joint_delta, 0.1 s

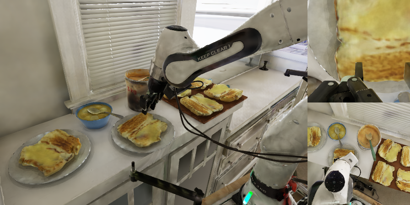R joints 16 -23 22 -144 10 139 7, 388 299 111, 24 16 -96, -41 91 4, 50. Camera -224 604 543, 76 -41 -50, -46 -89 2

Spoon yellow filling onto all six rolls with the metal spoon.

R528583495552501628380501
